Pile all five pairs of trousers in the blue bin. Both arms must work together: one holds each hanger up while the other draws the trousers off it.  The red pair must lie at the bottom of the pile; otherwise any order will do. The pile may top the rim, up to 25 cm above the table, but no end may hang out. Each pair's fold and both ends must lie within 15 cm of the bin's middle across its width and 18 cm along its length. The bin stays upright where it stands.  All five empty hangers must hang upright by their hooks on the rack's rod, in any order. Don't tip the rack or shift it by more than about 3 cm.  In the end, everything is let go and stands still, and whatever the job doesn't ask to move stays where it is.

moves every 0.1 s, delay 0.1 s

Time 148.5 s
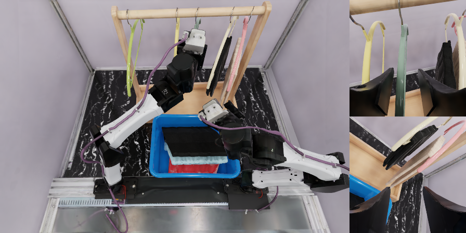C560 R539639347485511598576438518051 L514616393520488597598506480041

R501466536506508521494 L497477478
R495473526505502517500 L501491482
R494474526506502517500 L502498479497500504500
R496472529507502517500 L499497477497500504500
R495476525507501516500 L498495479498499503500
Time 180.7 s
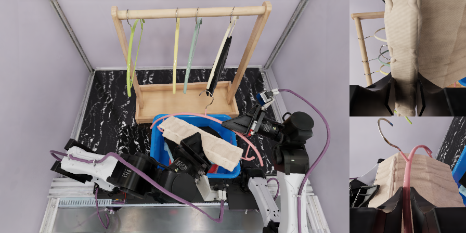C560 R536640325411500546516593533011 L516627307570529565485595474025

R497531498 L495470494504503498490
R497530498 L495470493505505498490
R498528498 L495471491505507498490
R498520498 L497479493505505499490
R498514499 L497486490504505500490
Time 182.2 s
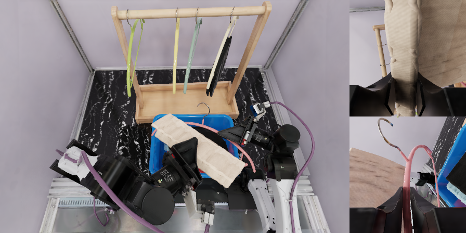C560 R536652324411499546517593534011 L512615297578524557483597482025

R499505499 L499497500500498497490
R499505499 L499497500500498497490
R499502499 L499497500500499497490
L499497500
L500498499
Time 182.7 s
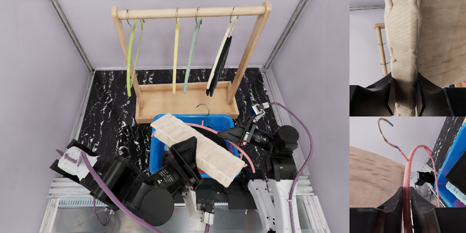C560 R536653324411499545516593534011 L512615297578524558483597483025

L499496500
L498495501
L497496502
L497497502
L498499501
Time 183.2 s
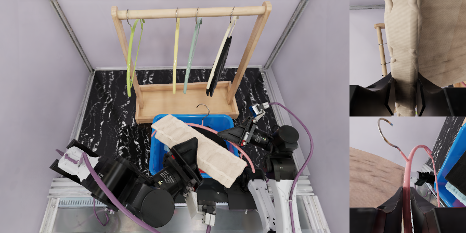C560 R536653324411499545517592535011 L512614297578522558486597482025

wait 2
L502502499
L501502499
hold
R499490509502505497491
R499480518505509494491
R501470522507515490491
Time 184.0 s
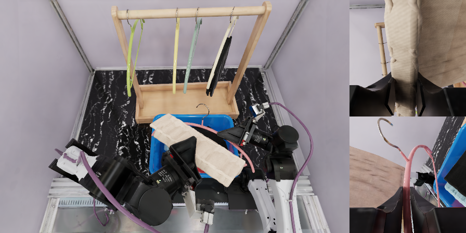C560 R535652325411500546519591536011 L511614297578522558486597482025

R506464524509521488491
R516468509509524488491
R524473494509525489491
R526483489506522491491
R527488479505518493491
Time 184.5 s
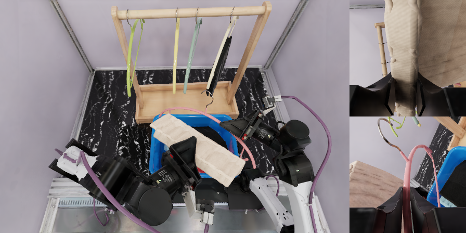C560 R539638325424501565538582543011 L511614297578522558486597482025

R529493474503515495491
R531494469503515496491
R524493475503511497491
R526494474504511498491
R528497475503512498491
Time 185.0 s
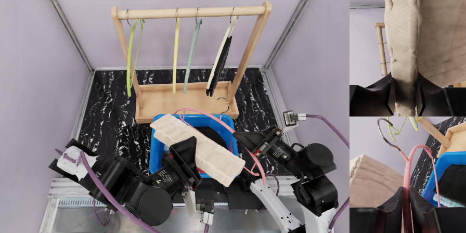C560 R546636315432499573545578543011 L511614297578522558486597482025

R531497467504511498491
R526494471505509499491
R527494471506508499491
R529497473505509499491
R533496468505510499491
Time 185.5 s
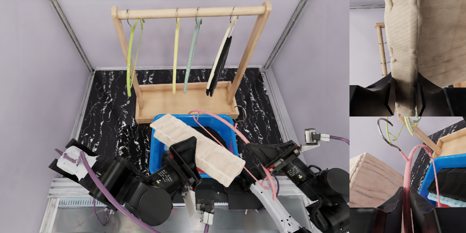C560 R556635305440496580551575542011 L511614297578522558486597482025

R527494473505509499491
R530491475506510499491 L503508503500495501490
R533491478506511498491 L505516506500489501490
R539489476507512498491 L507524509500485502490
R532489480507510498491 L507523508501486502490
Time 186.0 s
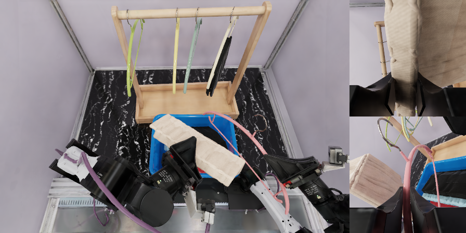C560 R567632296449489585556571542011 L512616297576522561487597481025

R534486487507511498491 L507525512500485502490
R536484495506513498491 L504523518500482500490
R541479497506514498491 L503523524500479499490
R535473512505515498491 L503525525500479499490
R525471529502516497491 L503526525500480500490
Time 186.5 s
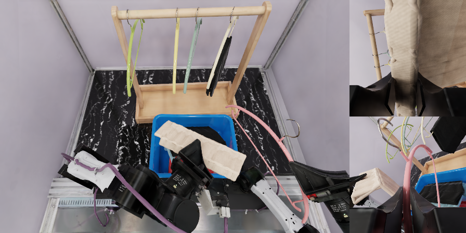C560 R581625289460477589561566544011 L516625301565524572488597479025

R516471544499516496491 L501526526500481499490
R507475538499512497491 L498517521501485499490
R502472537501510499491 L498516521501486499490
R500471535503510501491 L498515523501487499490
R498469539503510502491 L499519527501485500490
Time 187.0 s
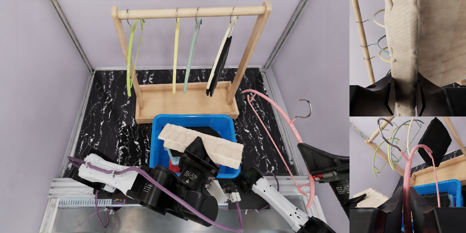C560 R585618304473481594569564532011 L517633308553526581491596474025

R495474535502508501491 L499516523502487501490
R489477539501508500491 L500515522502488500490
R486480542501508500491 L499515523502490500490
R485479545502509501491 L498517528501489500490
R488481535502506501491 L498510525501490498490
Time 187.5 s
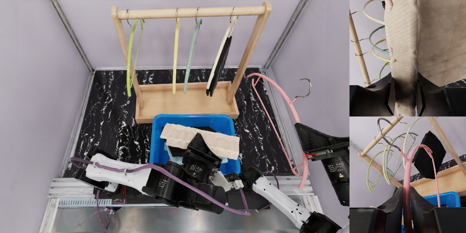C560 R582614316481483597573564526011 L519641314544528585489596474025

R485481536502506502491 L497505529499491496490
R484482537502507502491 L498505533497492496490
R482482542502508502491 L498509540496492497490
R484485535502506502491 L497504533497494497490
R483487536502506501491 L497503534496496497490
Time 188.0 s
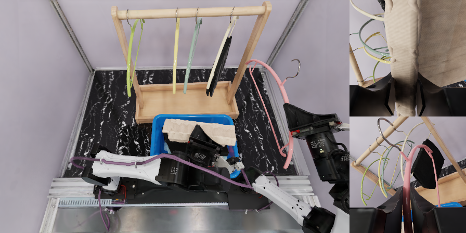C560 R575611330489484598575563519011 L519646326534530589492595471025

R482488536503505502491 L498502536495497496490
R482486539503507502491 L497503544493496496490
R486487531503505502491 L496499537495496496490
R484490534502505502491 L497501533495498496490
R482493535503504502491 L500504529495499496490
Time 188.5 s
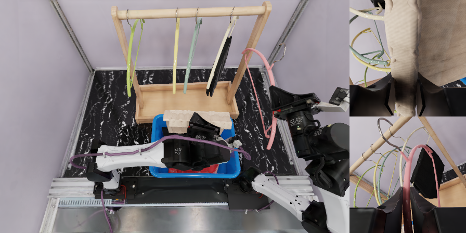C560 R570610343498485599577563511011 L518650339529535589495593465025

R479492537504504502491 L501508533494499497490
R479494543504505502491 L499509530495498496490
R480495545503507501491 L500512524496499497490
R483495544504507502491 L502516515497501497490
R487493543506509502491 L502519509498501497490
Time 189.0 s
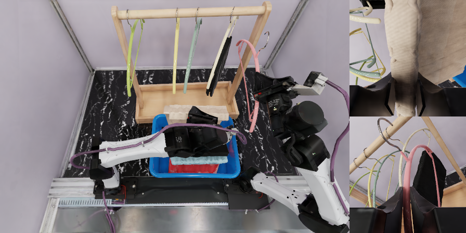C560 R561612358502485599578562507011 L518657347527541587494591459025

R492491543507511502491 L500520507499500495490
R496489539508512502491 L498516506500500494490
R503487540509512503491 L497516505501499492490
R508486541510511503491 L497516506501499491490
R514485542509508503491 L498514498499499491490
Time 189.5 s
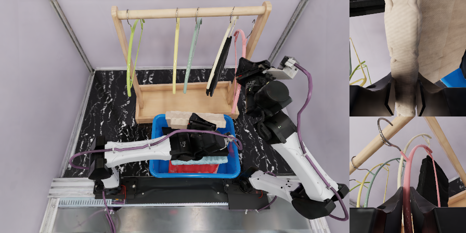C560 R556614376514483597580561499011 L519671348527543586490590458025

R515480541508504503491 L499512489496499492490
R512480537507500502491 L500508477494498491490
R507476533507496503491 L498511467492498493490
R502479524508494503491 L496514459493499495490
R501483518507494504491 L493515458494498497490
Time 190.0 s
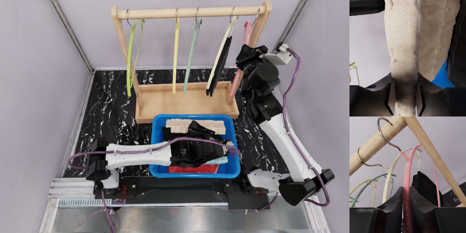C560 R562614392523481596580560493011 L520677339530546583494588453025

R499491515506495503491 L492516460495496498490
R499496514505495503491 L490516463497495499490
R500501512504496503491 L490518469497494500490
R500507511504496503491 L491519474497494501490
R499509508503497502491 L492519481495494500490
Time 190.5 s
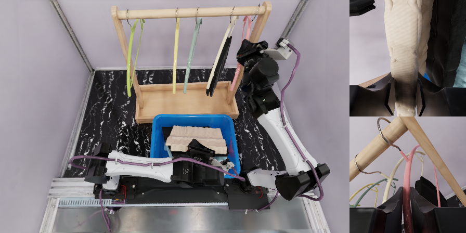C560 R563615397521478595579561497011 L519684323533551579496585447025

R499512507502497502491 L492519484494494501490
R500510505501497501491 L494513491495495501490
R500509505 L495508494497497502490
R500508504 L496504497498498502535
R500507503498498501491 L497502498498498502535
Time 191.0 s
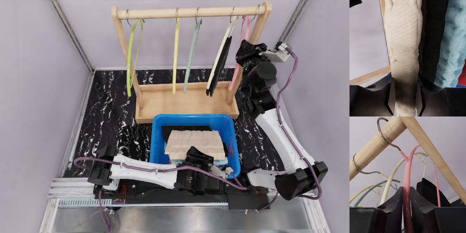C560 R562617398520475595578562500011 L518688319530554579499583444026

R500507502498498501491 L497502499498499502532
R499507502498498501491 L498502499
R500506502 L499502499
R499505501
R500503501 L500502500
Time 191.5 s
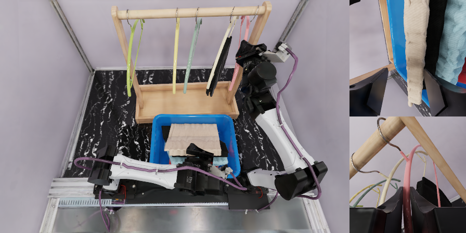C560 R562618398519475595578563501011 L518688319529555578498582443059

R500502500 L500494487499503501500
L499486474500508500500
L500481467500510500500
L498475467501511500500
L495469475501509499500
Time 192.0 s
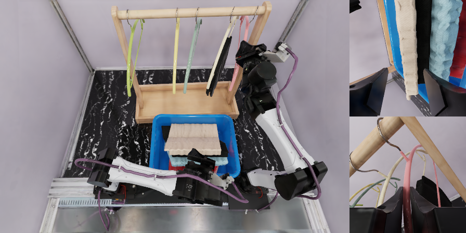C560 R562618399519476595577563501011 L519685310535556575492582443059

L494467481501507499500
L493468487503505499500
L493470492504504499500
L493474497504503498500
L493477500505502498500
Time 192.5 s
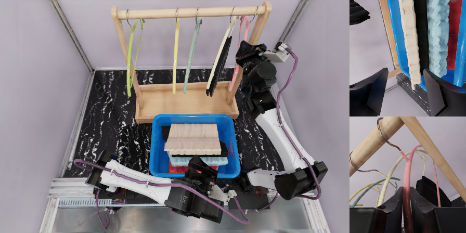C560 R562618399519476595577563501011 L519676302541556572487582444059

L494478501506502498500
L494477501506502498500
L495476501506502497500
L495477502506501498500
L495477502506501498500
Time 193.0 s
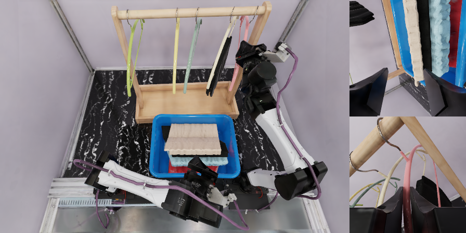C560 R562618399519476595578563501011 L519673301543554572487583446059

L496480503505501498500
L496485504505501499500
L496489505505501499500
L496489505505501499500
L497489504504500499500
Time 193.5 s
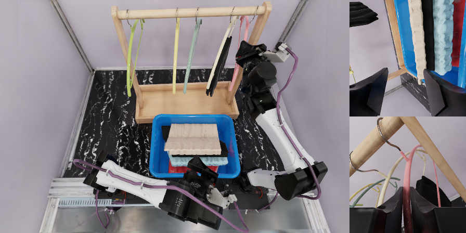C560 R562618398518476595578563501011 L518671300544553572487583447059

L497490504504500499500
L497491504504500498500
L497492503503500498500
L498494502
L498497501
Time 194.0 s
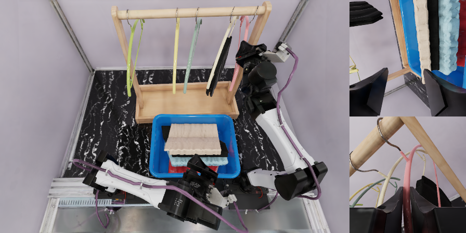C560 R562618398518476595578563501011 L518668301544550574487586450059

hold
L501503499
L501504499
L501504499
L501503499
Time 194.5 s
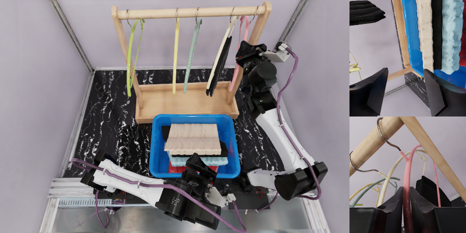C560 R562618398518476595578563501011 L517668302545549575488586451059

L501502499
L501501499
hold
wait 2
R500500500500500500531 L496487500500503500507
R500500500500500500531 L492473500501506499507
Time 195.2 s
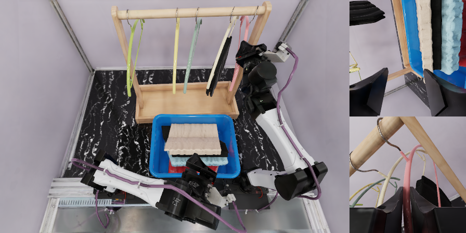C560 R562618398518477596578563500013 L517668302545549575488586451060

R500499500500500500528 L491471500501506499506
R504488496503500501500 L487459501502507497508
R508480492505500501500 L485453502503507497508
R510475489505500501500 L484451503504508498506
R511471484506500502500 L481449505505509499508
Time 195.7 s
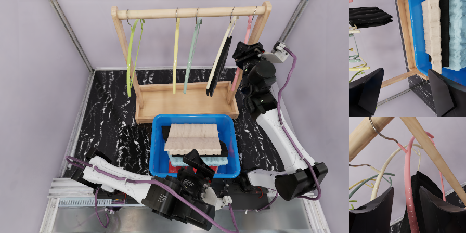C560 R564621398519482596579561496041 L515656301553547571487587453073

R510469480506499502500 L479449506506509499508
R508472479506498502500 L479450506507508500505
R507474477505498501500 L478450506507509500508
R506477476504498501500 L478451506508509500508
R503480480504497501500 L480461506507508501506
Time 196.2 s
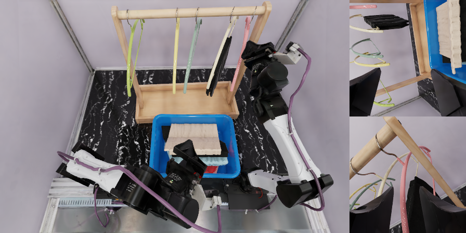C560 R569615390521480596578562496041 L509639301563541566486590458088

R495483484502500496500 L480461506507507500500
R487486488501502492500 L481462506507507500500
R478490495498506486500 L486472505505505500500
R472493499497509482500 L490483505504503501500
R472496504495512479500 L493492504503501502500
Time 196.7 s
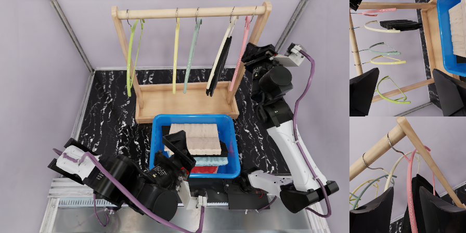C560 R563612385519480596584554495041 L503627302569536563485592464088

R474497507495514478500 L496496503502501502500
R475495506496516478500 L497496502
R476492504497516479500 L498496502
R475491502497516480500 L498497501
R478491501497515482500 L499498501
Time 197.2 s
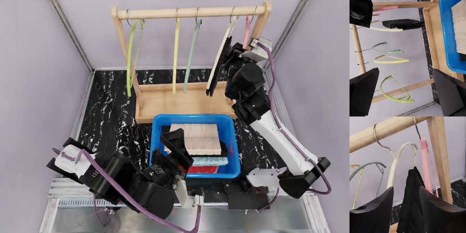C560 R549616388525483595595525480041 L502626303569536563484593466088

R485490500499512487500
R489491499499511490500
R490491499500509492500
R488490499500507494500
R487493500500505494500
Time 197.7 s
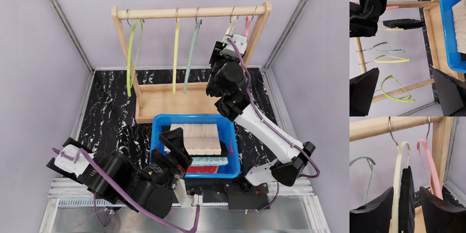C560 R543615388534483592594508467041 L502626303569536563483593466088

R488494500500504495500
R488495500500504496500
R487494500500503497500
R487495500500503497500
R488496500500502497500
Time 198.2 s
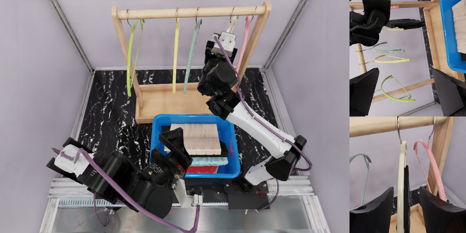C560 R540616388538483591592499462041 L502626303569536563483593466088

R491496500
R492495500
R494494501
R493494501503499501500
R492495501503498501500
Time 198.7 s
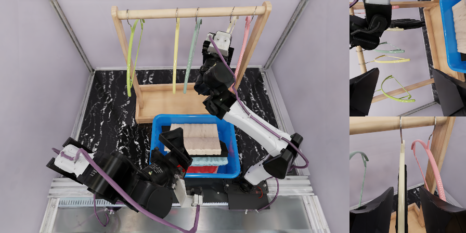C560 R540615388539484590591496460041 L502626303569536563483593466088

R492496502503498501500
R493497502502498501500
R495497501
R497497500
R498498500
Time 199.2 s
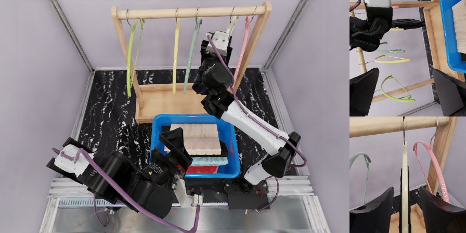C560 R538615388539482590592498460041 L502626303569536563483593466088

hold
hold
hold
R503505511
R507511521500500500500
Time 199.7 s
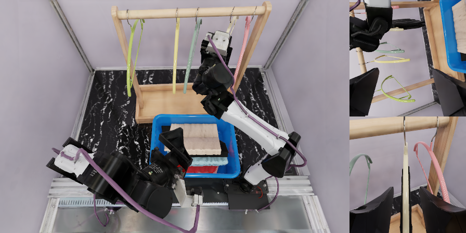C560 R537614388538482591592498461041 L502626303569536563483593466088

R511516530
R513522537499502499500
R508519528
R505518525
R505516522
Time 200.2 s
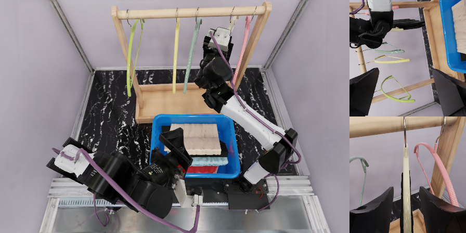C560 R541619398540481590591498459041 L502626303569536563483592466088

R507512517
R508512516
R508512514
R505510511
R505509508
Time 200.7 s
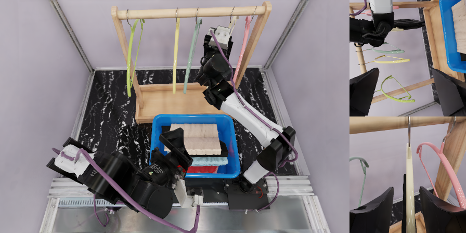C560 R542620403538480590592498461041 L502626303569536563483592466088

R504509506499501500460
R504507504499501501460
R504507504499501501473
R504507504499501500490
R504507503498501500490
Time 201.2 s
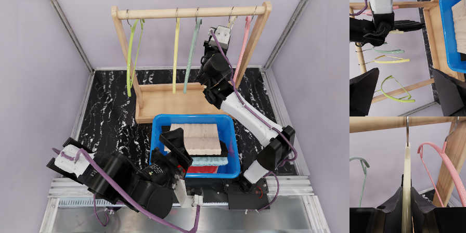C560 R542621403538480591592499461011 L502626303569536563483592466088

R504507503498501500490
R502502501
R501497498
R498492494
R496487490
